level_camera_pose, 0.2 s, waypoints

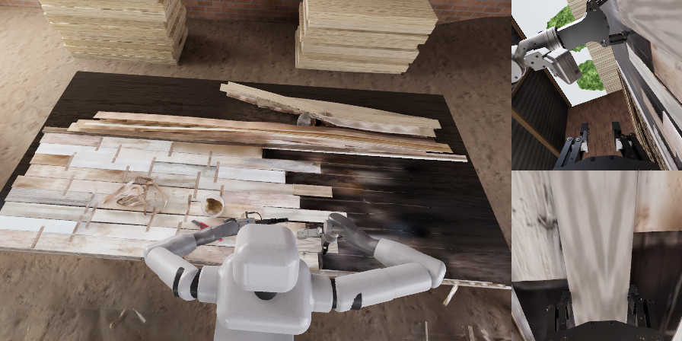R 350 1239 329, 4 100 0, 6 0 100, 67. L 163 1137 413, 99 0 13, -4 95 30, 30. Camera 1256, 2 86 51, 100 -2 0
R587810332504600500506500600067 L541784353599500513496595530030

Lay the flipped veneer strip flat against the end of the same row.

R587810332504600500507500600072 L541784353599500514495595530030
